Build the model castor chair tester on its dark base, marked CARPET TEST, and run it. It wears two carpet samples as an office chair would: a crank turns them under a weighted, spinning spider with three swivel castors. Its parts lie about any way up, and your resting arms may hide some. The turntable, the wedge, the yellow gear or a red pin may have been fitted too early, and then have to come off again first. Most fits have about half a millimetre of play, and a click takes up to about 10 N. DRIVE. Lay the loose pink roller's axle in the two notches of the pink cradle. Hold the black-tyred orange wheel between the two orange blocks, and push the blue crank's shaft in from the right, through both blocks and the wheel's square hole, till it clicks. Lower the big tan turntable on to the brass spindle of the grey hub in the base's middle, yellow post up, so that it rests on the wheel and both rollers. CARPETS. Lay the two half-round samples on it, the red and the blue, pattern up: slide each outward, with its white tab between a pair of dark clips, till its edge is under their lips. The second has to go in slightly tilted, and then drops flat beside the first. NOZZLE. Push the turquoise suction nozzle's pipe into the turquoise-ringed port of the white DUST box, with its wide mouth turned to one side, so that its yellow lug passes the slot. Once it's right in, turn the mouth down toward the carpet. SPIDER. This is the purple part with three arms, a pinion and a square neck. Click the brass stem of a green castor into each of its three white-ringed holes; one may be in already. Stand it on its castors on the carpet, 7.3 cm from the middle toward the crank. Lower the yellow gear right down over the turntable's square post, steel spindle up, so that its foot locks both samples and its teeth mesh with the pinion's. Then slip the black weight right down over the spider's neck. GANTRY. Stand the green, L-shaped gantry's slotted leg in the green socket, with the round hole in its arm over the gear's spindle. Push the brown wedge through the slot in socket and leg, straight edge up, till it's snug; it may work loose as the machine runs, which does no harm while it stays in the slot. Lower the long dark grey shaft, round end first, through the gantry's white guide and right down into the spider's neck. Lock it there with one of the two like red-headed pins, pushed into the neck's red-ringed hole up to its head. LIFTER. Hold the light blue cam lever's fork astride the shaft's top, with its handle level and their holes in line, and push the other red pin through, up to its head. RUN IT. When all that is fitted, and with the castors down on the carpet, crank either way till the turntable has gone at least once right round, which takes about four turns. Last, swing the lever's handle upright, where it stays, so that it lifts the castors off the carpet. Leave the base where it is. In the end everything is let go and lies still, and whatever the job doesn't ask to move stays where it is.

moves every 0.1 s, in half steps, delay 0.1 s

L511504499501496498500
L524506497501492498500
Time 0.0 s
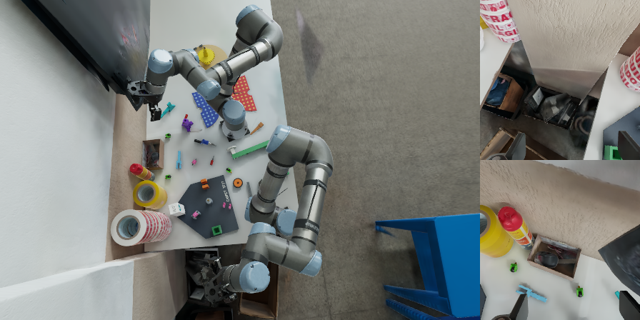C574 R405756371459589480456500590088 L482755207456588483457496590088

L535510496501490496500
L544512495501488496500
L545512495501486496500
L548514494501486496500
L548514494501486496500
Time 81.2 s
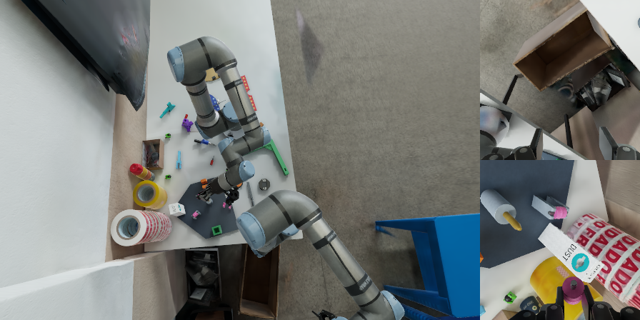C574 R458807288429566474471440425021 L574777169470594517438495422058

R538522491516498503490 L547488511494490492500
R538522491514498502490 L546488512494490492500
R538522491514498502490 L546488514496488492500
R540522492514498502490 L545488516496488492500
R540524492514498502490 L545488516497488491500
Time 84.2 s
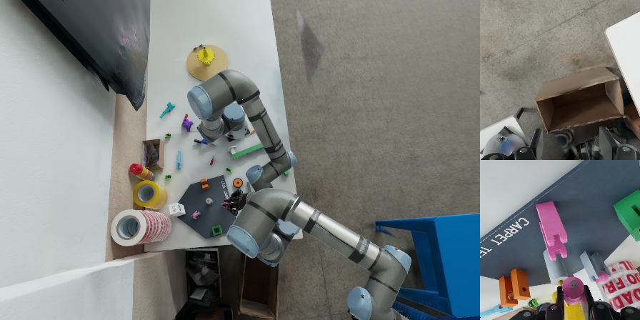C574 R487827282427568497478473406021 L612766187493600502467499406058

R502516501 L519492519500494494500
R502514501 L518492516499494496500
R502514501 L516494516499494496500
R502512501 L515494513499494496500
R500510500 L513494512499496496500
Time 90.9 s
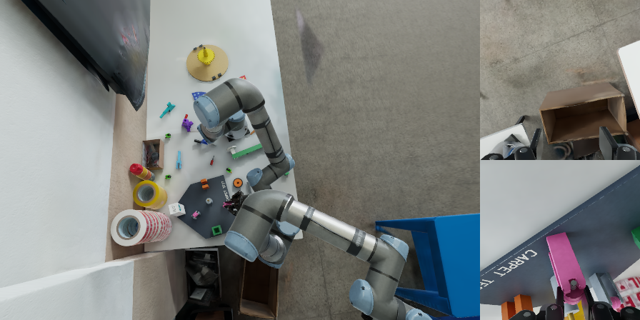C574 R488839282427568497479473406021 L619763194500600500475500403058

hold
R500502500
hold
hold
hold
hold
hold
R500502500
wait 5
R500502500502500501514
R500502500502500501510
R500502500502500501510
R500502500502500501510
R500502500500500500510
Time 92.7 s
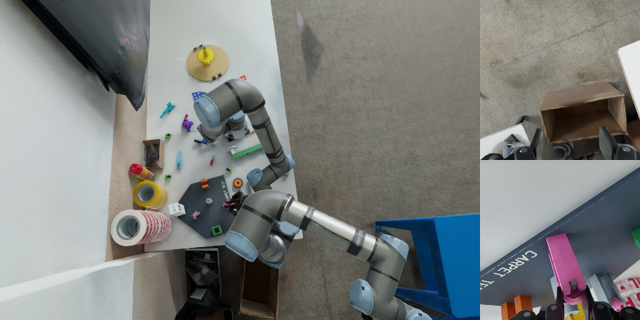C574 R488840282426568497479473406027 L619763194500600500475500403058

hold
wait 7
R510490501
R521482500
R547458502
R573436502
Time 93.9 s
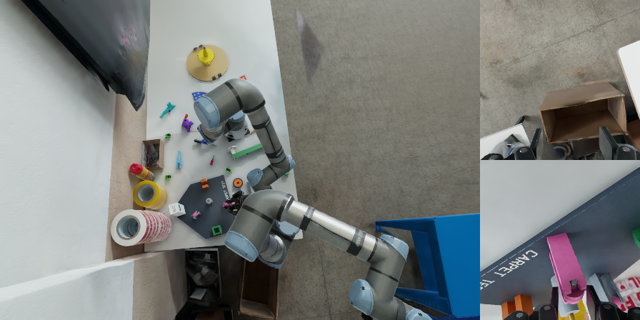C574 R488839282426568497479473406031 L619763194500600500475500403058

R565444501
R548456500
R529474501
R516486501
R508494500
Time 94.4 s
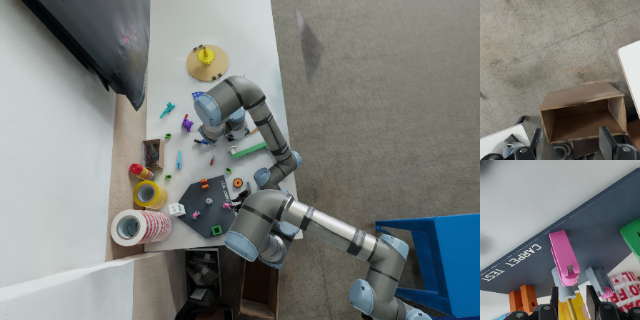C574 R496832282426568497479473406031 L619763194500600500475500403058

R506496500
R504498499
hold
hold
hold
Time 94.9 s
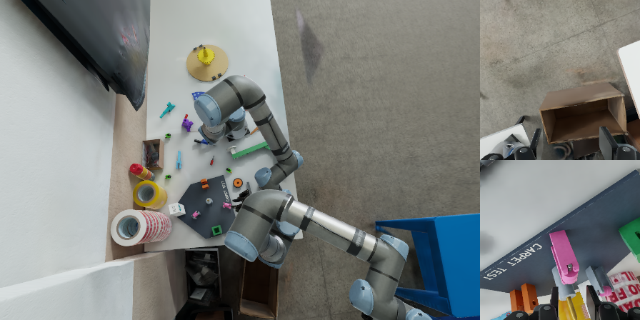C574 R497831282426568497479473406031 L619763194500600500475500403058

hold
hold
R502504513500506494540
R505508525500512487540
R508510536500518481540
R506510535500518481540
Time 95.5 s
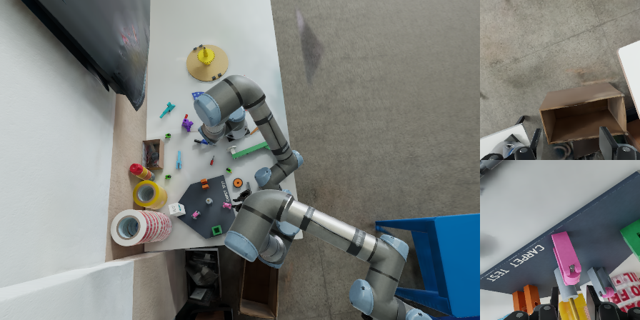C574 R497832283428569499476474406035 L619763194500600500475500403058

R507510538498520479534
R508510540499520477518
R509510545498522474500
R509510538498518479500
R510510541498520479500
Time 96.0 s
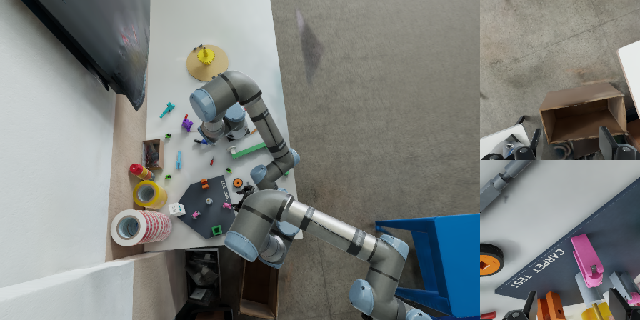C574 R499833289437577505464477410072 L619763194500600500475500403058

R510510541499520477500
R511512545500522475500
R509510538498520479500
R510510541499520477500
R510510541498520479500
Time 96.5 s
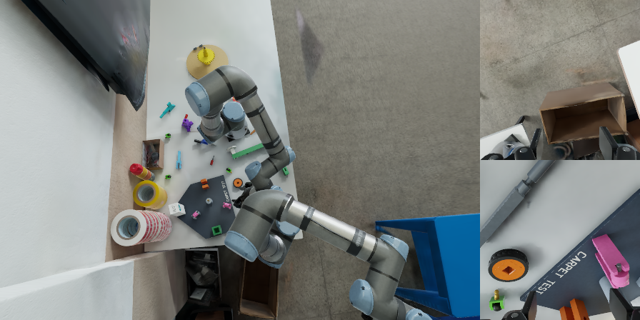C574 R501835295448584511452481414073 L619763194500600500475500403058

R510510541499520477500
R509510538498520479500
R507508538498518479500
R508508536498518480500
R507508532499516483500
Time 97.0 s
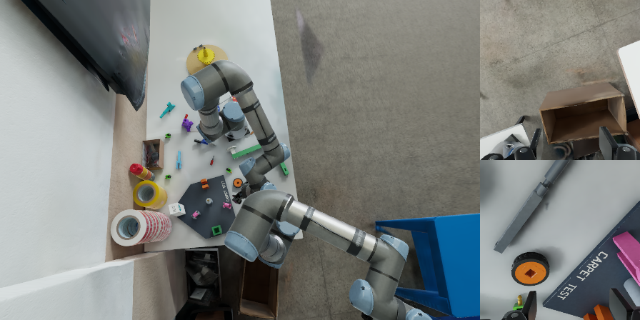C574 R502836301459590515442487420073 L619763194500600500475500403058

R506508529498514485500
R506506527498512485500
R505506525500512487500
R504504520499510489500
R502504520499510489500
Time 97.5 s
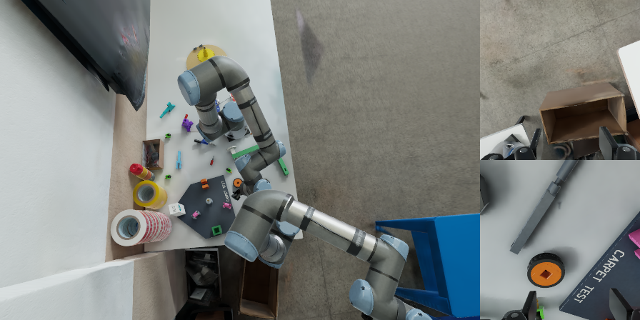C574 R504837304467593516436491424073 L619763194500600500475500403058

R503504518499508491500
R501504517500508492500
R502504515500508492500
R502504513500506492500
R502504513500506494500
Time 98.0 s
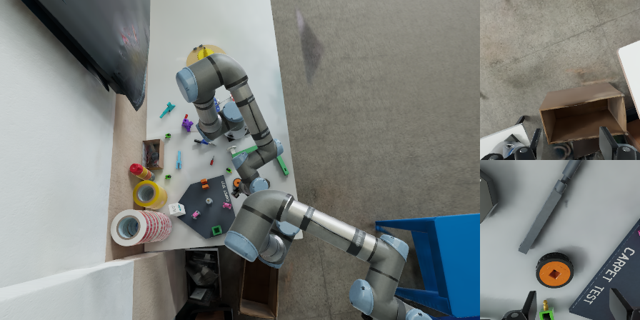C574 R504837307473595518432494427073 L619763194500600500475500403058

R500504513500506494500
R501504511499506496500
R501504511499506496500
R501502511499504496500
R501502511499504496500
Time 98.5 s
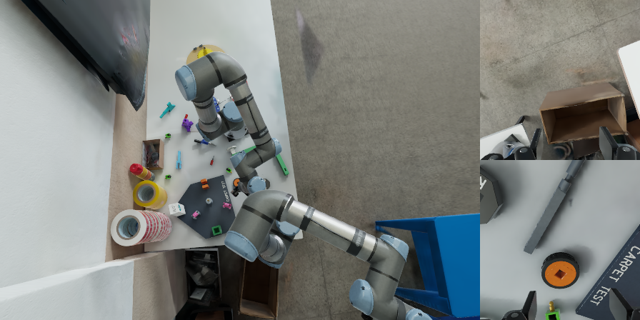C574 R505838309476596518430496429073 L619763194500600500475500403058

R501502511499504496500
R500502508499504496500
R500502508499504496500
R500504508499504496500
R501504511499504496500
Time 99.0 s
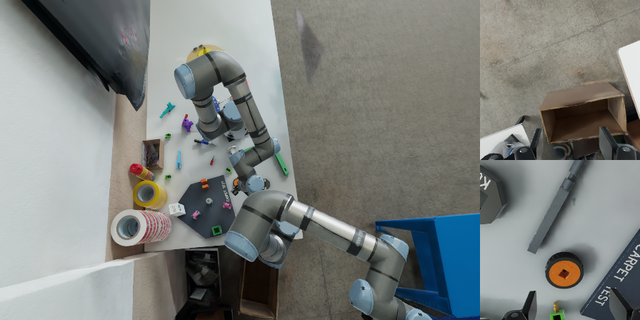C574 R505838310479596518429497430073 L619763194500600500475500403058

R500504508501504496500
R500502508
R498502506
R499500504
hold
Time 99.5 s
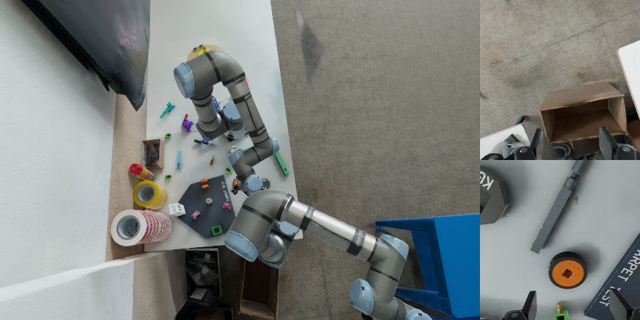C574 R505838311481596518427499431073 L619763194500600500475500403058

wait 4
R497512503
R494524505
R494536506
R492542506
R494540506498500499500
R494540506
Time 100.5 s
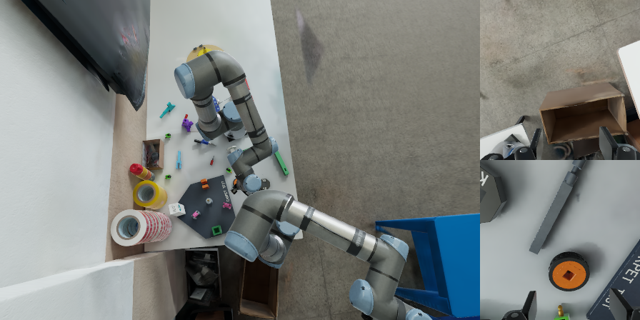C574 R504842312481596519427499432073 L619763194500600500475500403058

R494538506
R494536506
R494534506
R494532505
R494530505
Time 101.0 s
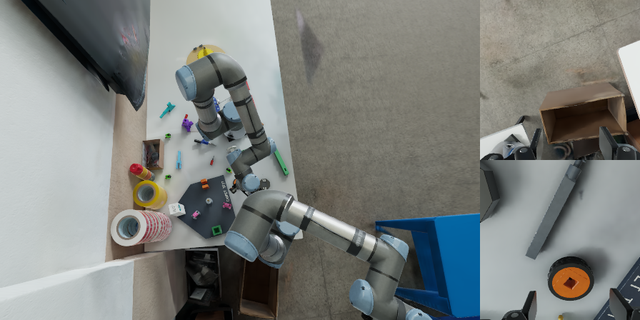C574 R504847313482597518427499432073 L619763194500600500475500403058

R495522503
R495520503
R496518501
R496518501
R497518501
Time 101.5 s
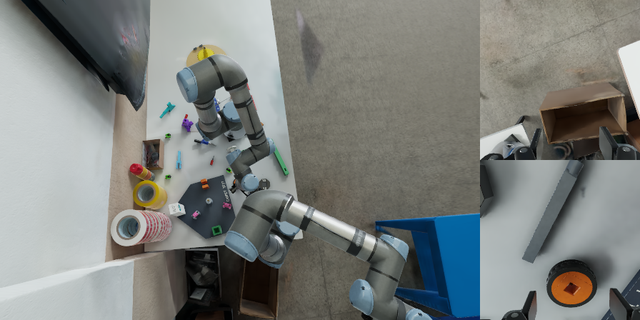C574 R503850314482597518427499432073 L619763194500600500475500403058

R497518501
R497516501
R497514501
R497514501
R497512501
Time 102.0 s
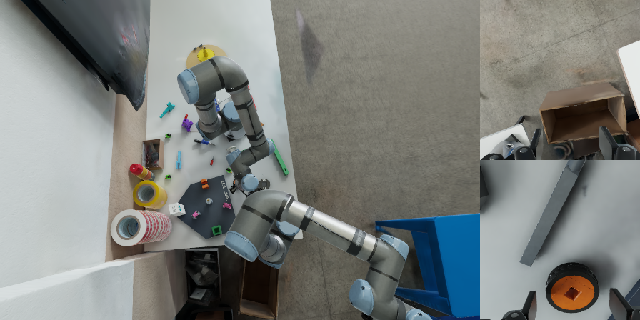C574 R502853314482597518427499432073 L619763194500600500475500403058

R497512501
R497510501
R497510501
R497508501
R498508499
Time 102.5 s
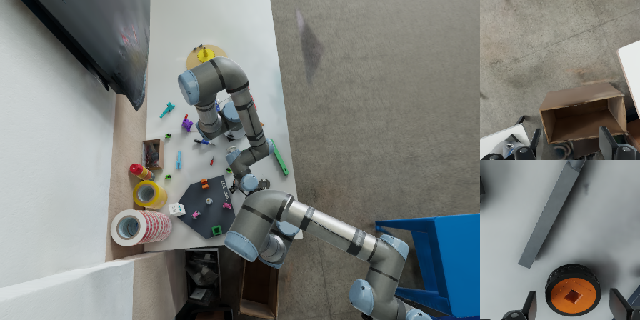C574 R502854315482597518427499432073 L619763194500600500475500403058

R498508499
R498510499
R498510499
R498510499
R497510501
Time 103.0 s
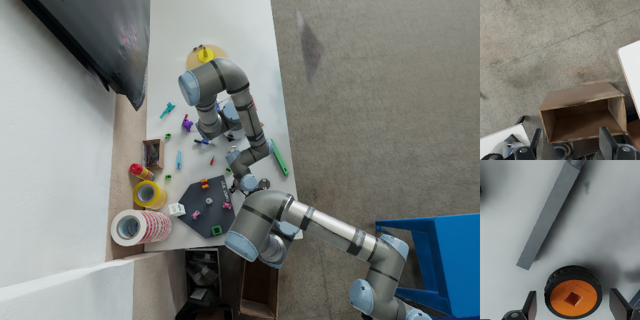C574 R502855315482597518427499432073 L619763194500600500475500403058

R498508499
R498506499
R500504500
R500502500500500500460
R500502500500500500460
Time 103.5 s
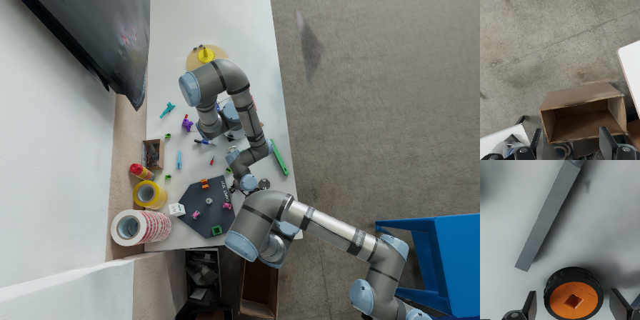C574 R502856315482597518427499432073 L619763194500600500475500403058

R500502500500500500460
hold
R500500500500500500460
R500494500500500500460
R500494500500500500460
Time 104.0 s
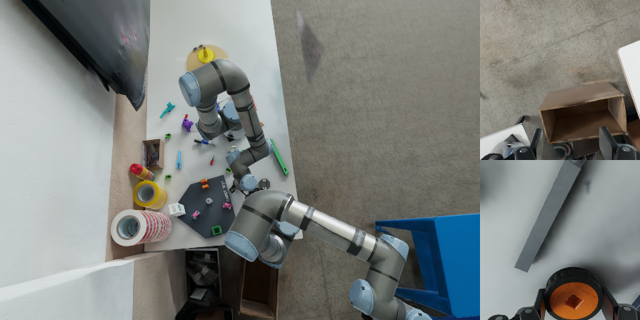C574 R502856315482597518427499432056 L619763194500600500475500403058

R500494500500500500460
R503494499
R503496499
R503496499
hold
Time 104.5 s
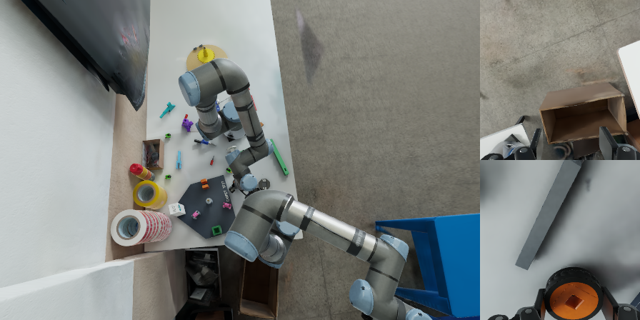C574 R502856315482597518427499432056 L619763194500600500475500403058

hold
hold
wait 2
R500492500 L490502493500504500512
R500480500 L481506486497510501512
R500470500 L471508478497516501512
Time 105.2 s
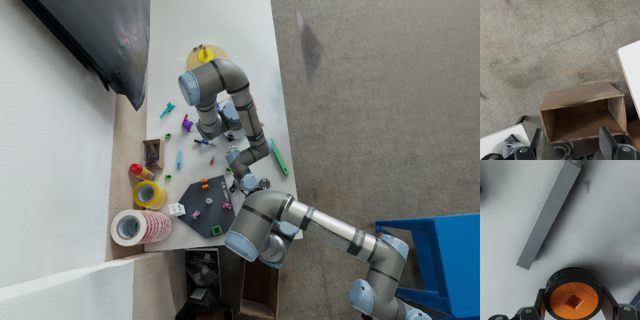C574 R502856315482597518427499432056 L619763193500600500475500403058

R500464500 L466512475495520503512
R498460499 L463512472495524503507
R498462499 L466512475495522503500
R494464498499504497490 L466510475495522503500
R491464495497506495490 L464510474495522503500
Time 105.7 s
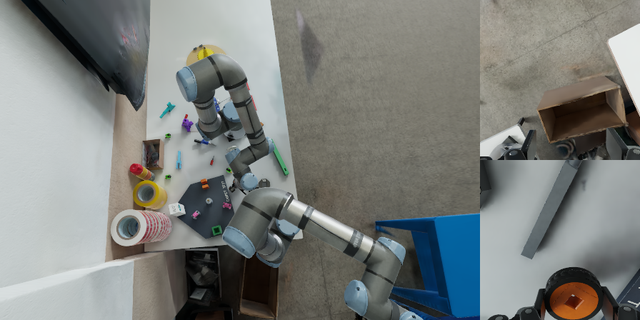C574 R502850315482597518427499432056 L614764190498600498465498406070

R485464493497510491490 L462512473495522503500
R484462491495510488490 L460512473495524503500
R482462490495512488490 L460512473495524503500
R484466491495510490490 L465510477495522503500
R482470490493512487490 L464510476495522503500
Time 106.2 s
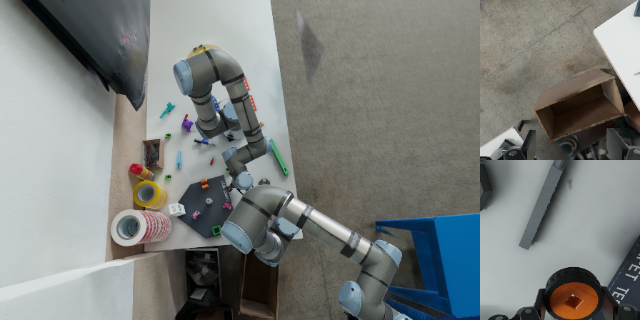C574 R500845314486598517424501435056 L609766186497600496455495411070

R480474490493512487490 L463510478495522503500
R478478489492514485490 L461512477495524503500
R477478486492514485490 L459512477495524503500
R477480486493516483490 L457512476495524503500
R479482487494514486490 L462510480496522501500
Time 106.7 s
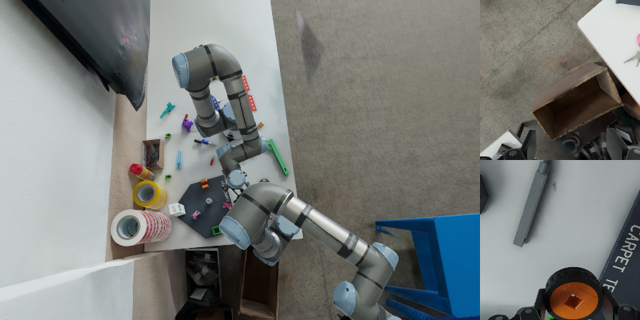C574 R497841312495599514420504440056 L603767183494600494444492417070

R479482487494514486490 L460510479495522503500
R477482486492514485490 L460510481495522503500
R478480485492514485490 L458512480495522503500
R476480484493516483490 L456512480495524503500
R476480484493516483490 L456512480495524503500
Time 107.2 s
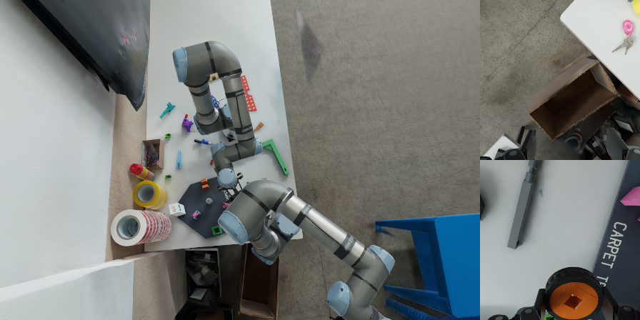C574 R494838310503599511416509446056 L597769180492599493435489424070

R479482487492514485490 L462510482495522503500
R479482487492514485490 L461510484495522503500
R479482487492514485490 L459510483495522503500
R477482486492514485490 L457510484495522503500
R475480486493516483490 L455510484495524503500
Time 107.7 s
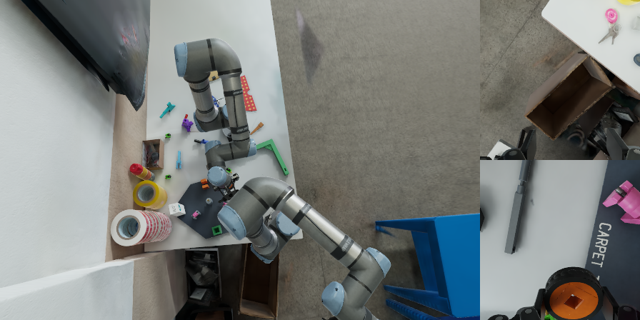C574 R491835308512599506413514453056 L591770177490599491427487433070

R475480486493516483490 L455512484493524502500
R479482487492514485490 L459510485495522503500
R479482487492514485490 L458510487495522503500
R479482487492514485490 L458510487495522503500
R478480485492514485490 L456510488495522503500
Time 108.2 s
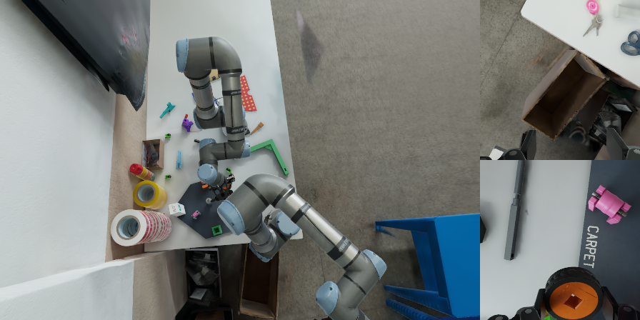C574 R488833306521598501411519459056 L584772175487599490420484442070

R476480484492516485490 L454510488493524502500
R476480484493516483490 L454510488493524502500
R477484486494514486490 L457510489493522502500
R477484486494514486490 L457510491495522503500
R477484486492514485490 L457510491495522503500
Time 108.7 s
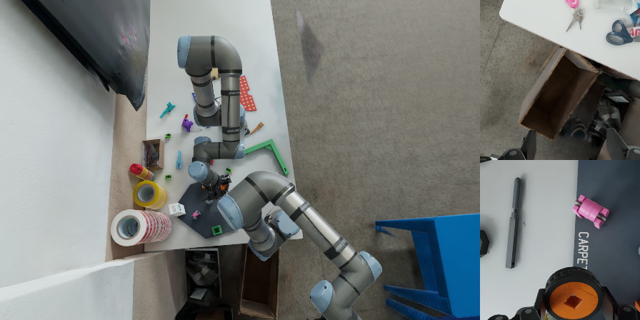C574 R485830304528596496410524464056 L578773173485598489414482452070

R477482486492514485490 L454510492495522503500
R475482486493516483490 L452510491495524503500
R475480486493516483490 L452510491492524504500
R477482486494514486490 L456510493495522503500
R477482486494514486490 L456510494495522503500
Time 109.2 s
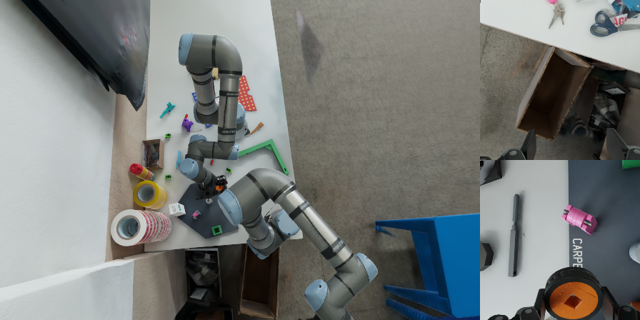C574 R481827302535593489410531471056 L571775172482598488409479464070

R477484486492514485490 L456510494495522503500
R477482486492514485490 L453510496495522503500
R475482486492516485490 L453510496492524504500
R475482486493516483490 L451510497492524504500
R477484486494514486490 L457508497493522502500
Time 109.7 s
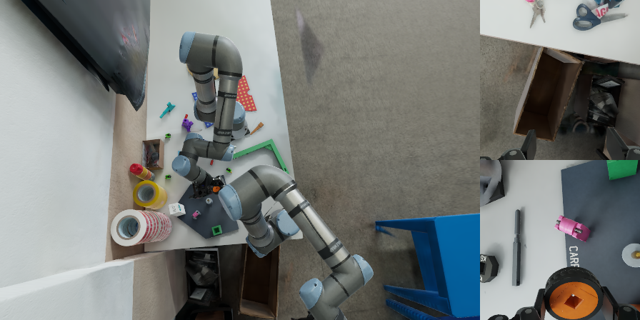C574 R478824300541589483410537476056 L564776171479597487406477475070

R477484486494514486490 L456508499495522503500
R477484486492514485490 L454508498495522503500
R477482486492516485490 L454508500495522503500
R475482486493516483490 L452510500492524504500
R475480486493516483490 L452510500492524504500
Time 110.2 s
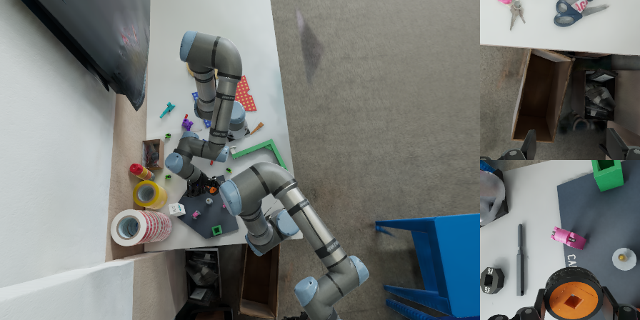C574 R474821298547585477412543482056 L557778171476596487404475487070

R477482486494514486490 L456508501492522504500
R477482486494514486490 L456508501495522503500
R477484486492514485490 L455508503495522503500
R475482486492516485490 L453510504495522503500
R475482486493516483490 L451510503492522504500
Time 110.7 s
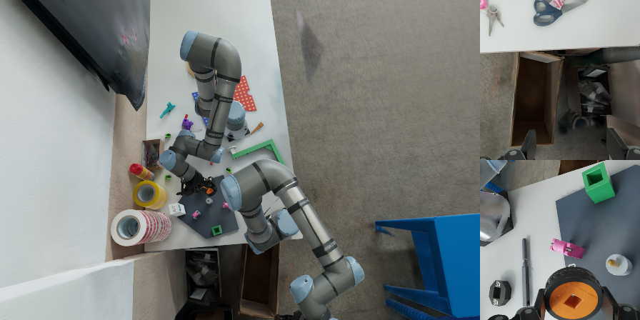C574 R471818296551580470414550486056 L551779171473595487404473499070

R475482486493516483490 L450510505492524504500
R477484486494514486490 L455508505492522504500
R477484486492514485490 L456508505494522505500
R477484486492514485490 L456508507495522503500
R475482486492516485490 L454508506495522503500
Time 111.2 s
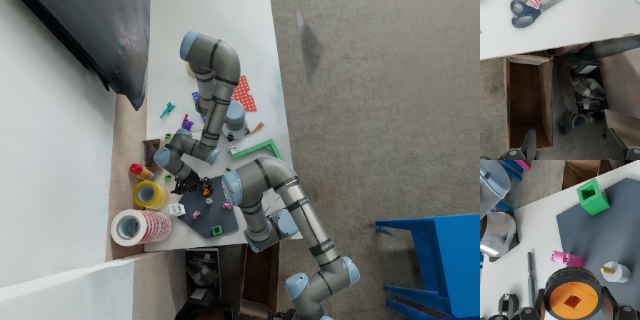C574 R468815294555575463418556491056 L544780172470594487405471511070

R475482486493516483490 L451508508492522504500
R475482486493516483490 L451508510492524504500
R476484488494514486490 L455508509492522504500
R477482486494514486490 L457508510492522504500
R475482486494514486490 L457508512492522504500
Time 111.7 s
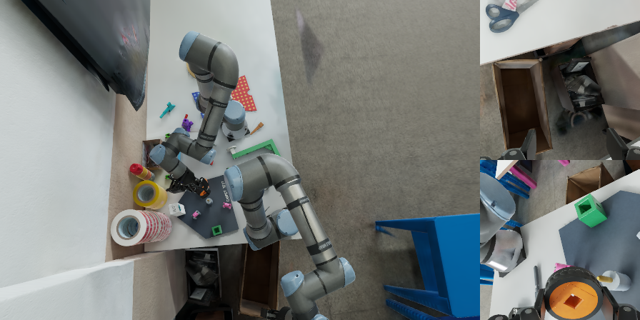C574 R464813292558568455422563495056 L537781173466593488407470523070

R475482486492516485490 L455508511492522504500
R475482486493516483490 L452508512492522504500
R475482486493516483490 L452508512494524505500
R476484488494514486490 L457508512495522503500
R476484488494514486490 L456508513495522503500
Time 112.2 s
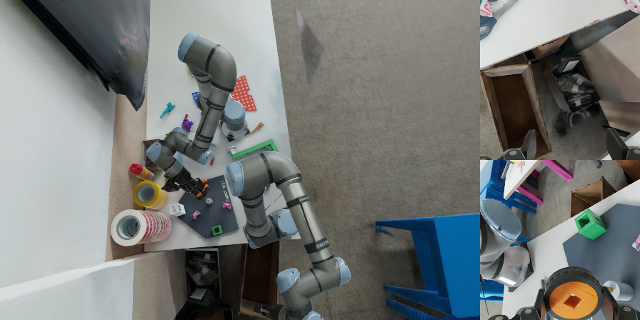C574 R461809290559562448427568498056 L530783175463592489411469534070

R476484488494514486490 L458508514494522505500
R474484488493514483490 L455508515492522504500
R474484488493516483490 L455508517492522504500
R474482488493516483490 L453508517492522504500
R476484488492514485490 L457508516492520504500
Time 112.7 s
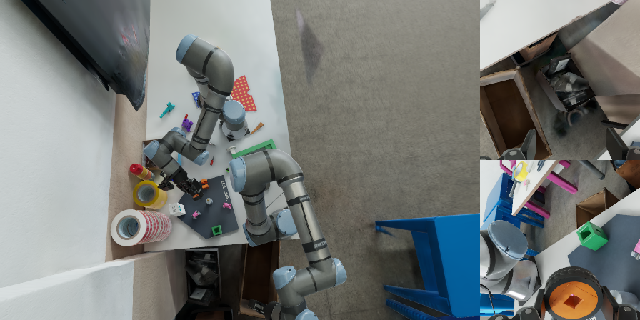C574 R457807288560555442433574501056 L523784177460591490417468545070

R483490493495510488490 L457508518492522504500
R489494496496508492490 L459508518492522504500
R494500500499504496490 L456508520494522505500
R496502501 L455508522494522505500
R497504501 L455508522494522505500
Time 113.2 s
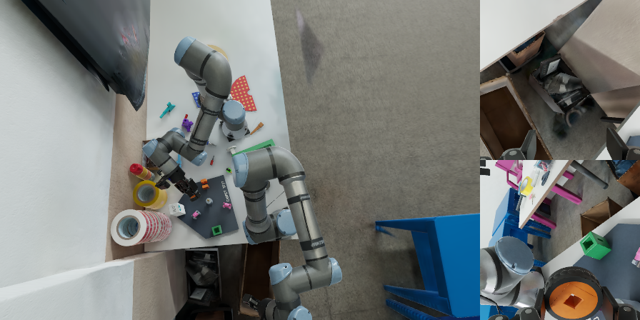C574 R455805286559550437437577502056 L517785180457590492423469555070

R497504501 L458506520494522505500
L460506521492522506500
L459506523492522506500
L459508523492522506500
L459508525492522506500
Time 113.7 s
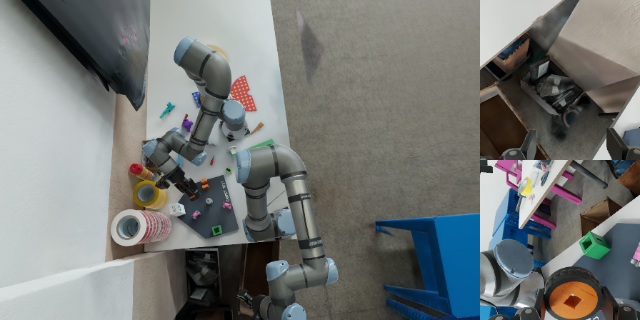C574 R455805286559550437437578503056 L511786183454589494430469564070

L457508524492522504500
L459506523492522504500
L461506525492522504500
L461506525494522505500
L460506527494522506500
